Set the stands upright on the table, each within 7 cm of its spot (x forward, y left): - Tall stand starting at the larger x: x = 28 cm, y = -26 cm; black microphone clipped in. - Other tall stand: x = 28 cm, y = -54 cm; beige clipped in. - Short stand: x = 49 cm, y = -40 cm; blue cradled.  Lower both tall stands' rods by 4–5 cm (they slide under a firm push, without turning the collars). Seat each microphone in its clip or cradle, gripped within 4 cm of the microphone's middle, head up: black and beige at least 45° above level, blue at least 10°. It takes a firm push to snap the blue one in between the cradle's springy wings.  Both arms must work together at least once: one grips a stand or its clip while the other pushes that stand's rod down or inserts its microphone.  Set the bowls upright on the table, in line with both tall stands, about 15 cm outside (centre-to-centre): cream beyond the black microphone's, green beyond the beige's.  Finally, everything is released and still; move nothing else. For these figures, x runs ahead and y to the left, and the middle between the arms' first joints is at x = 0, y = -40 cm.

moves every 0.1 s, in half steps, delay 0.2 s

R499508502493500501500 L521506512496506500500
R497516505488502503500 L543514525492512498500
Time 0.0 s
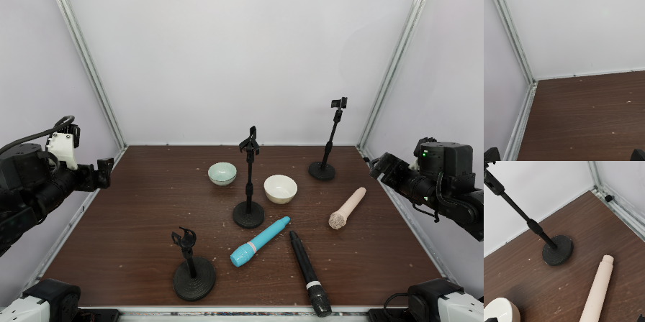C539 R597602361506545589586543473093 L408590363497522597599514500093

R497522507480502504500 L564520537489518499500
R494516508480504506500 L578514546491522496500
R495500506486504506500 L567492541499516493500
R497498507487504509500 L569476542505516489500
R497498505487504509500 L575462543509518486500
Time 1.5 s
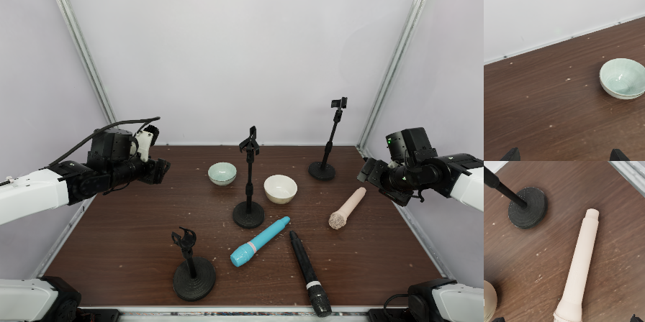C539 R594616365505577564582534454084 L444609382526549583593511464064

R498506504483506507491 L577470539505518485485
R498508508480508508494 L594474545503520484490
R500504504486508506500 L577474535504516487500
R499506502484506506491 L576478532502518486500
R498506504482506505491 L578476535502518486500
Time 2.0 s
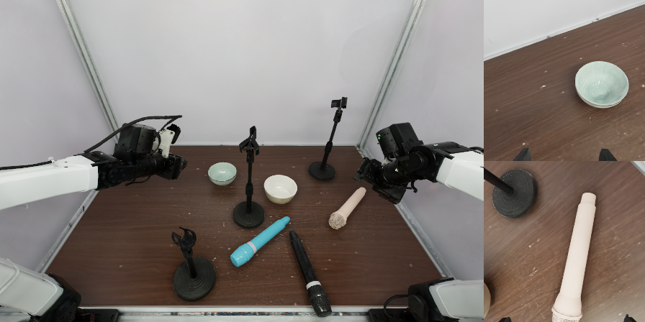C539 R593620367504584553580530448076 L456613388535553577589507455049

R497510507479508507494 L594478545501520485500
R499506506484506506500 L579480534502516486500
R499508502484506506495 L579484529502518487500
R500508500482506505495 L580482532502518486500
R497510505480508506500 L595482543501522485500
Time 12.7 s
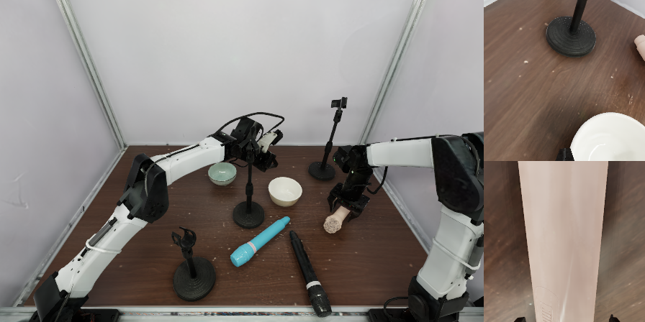C539 R582653367493600499572505430056 L532631405574559532551482416000

L501498503
L501498503
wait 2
L501498503
R499508502 L478498509496492503500
R499514502496502498500 L453500515490486506500
R501514503 L424500519484478510500
R500516504 L401482526483472512500
R500516504 L406456526487470509500
R499512506 L405446523489470508500
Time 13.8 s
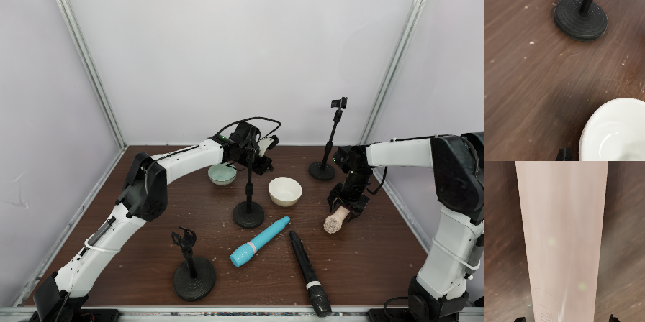C539 R582654367493600498571504430056 L525638406569566531556479420000

R499510506 L406456515487470509500
R499510506 L396476508482468514500
R499510506 L419486503485474513500
R499510506498502499460 L413488505485472513514
R500508504498502499460 L410488503484472515514
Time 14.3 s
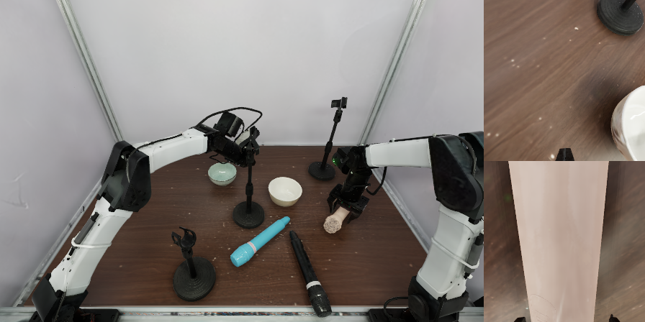C539 R582654367493600498571503430056 L509633411560571536569476432000

R499502506500502500460 L397488502481470515513
R499502502500500500467 L415480501486474511500
R499502502500500500467 L409480501486474511514
R499500502500500500467 L406484497485472513514
L408488493484472515509
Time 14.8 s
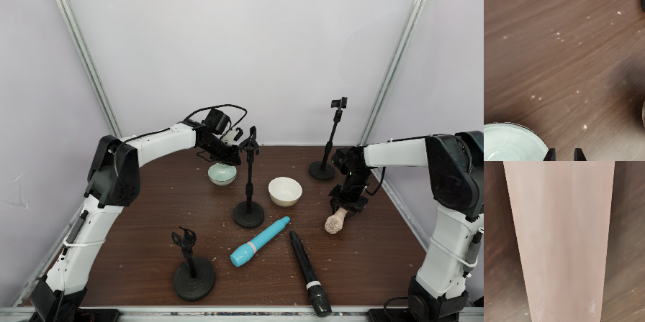C539 R582655367494600497571502430034 L496634414551577538579475444019

L398488495484470515514
L392488495481468515514
L411488491485474513509
L416488491485476513500
L418490485485476513500
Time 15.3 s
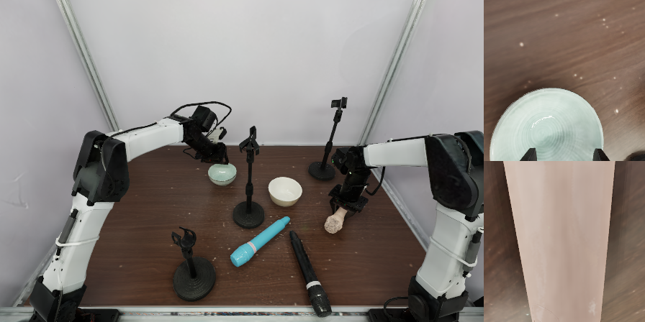C539 R582655368494600497571502429034 L481634415541583538588475459041

L435492482488482512500
R500482500 L437490483489482510500
R500468500 L445486485491484509500
R500458500 L450486485491486509500
R501462494 L458484486494488508500
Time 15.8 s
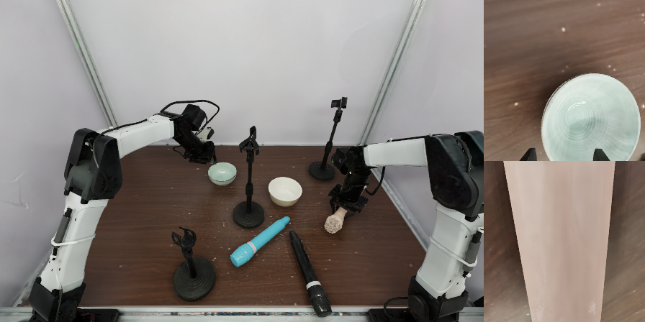C539 R582655369493600498571503429034 L472635416535587536592476468041

R502462486 L467484486495490506500
R504462482 L474484485497492507500
R504456487 L479482483497494505500
R503454490 L479482483497494505500
R503452488 L481482484497496505500
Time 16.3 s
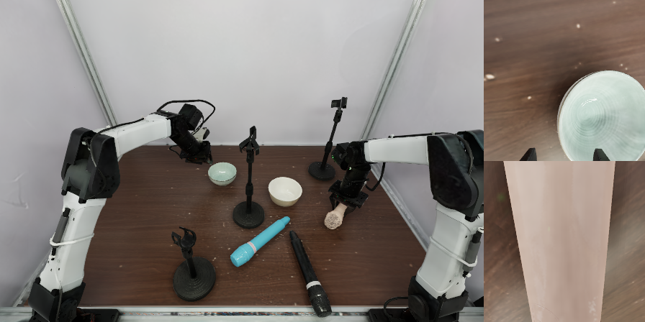C539 R581652369493600497571503429034 L469635416533587536593477472041

R503452488 L484482488498496504500
R504454487 L488490492
R503458488 L493500497
R503464488 L495508497
R503468488 L498510499
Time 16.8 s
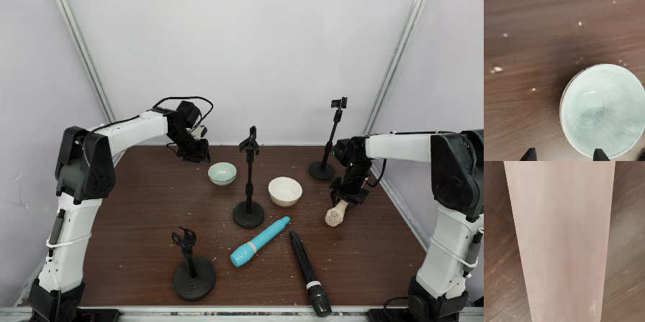C539 R581648370494600497571502429034 L467632414531588536594478473041

R503470488 L500508500
R503470490 L502506501
R502474492 L501506503
R503484495 L502506501
R502496496 L502506501
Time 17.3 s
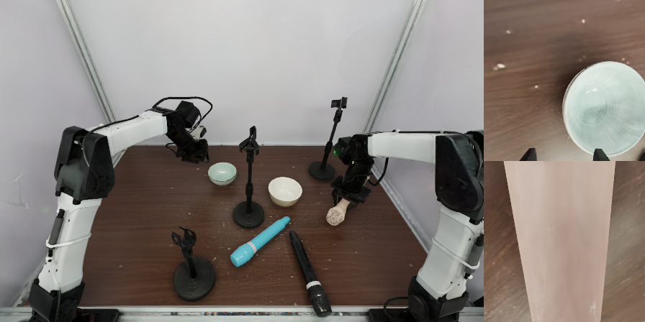C539 R582645369493600498571503429034 L467632414530588536594478474041

R502504496 L502506501
R500504500 L501506503
R500504500 L501506503
R500504500 L501506503
R500504500 L501506503
R500504500 L501506503
R500504500 L501506503
L501506503
L501504503
L501504503
R501504507500508500490 L509526509
R502506514500516500490 L519546516
R501506525500528500490 L527564522
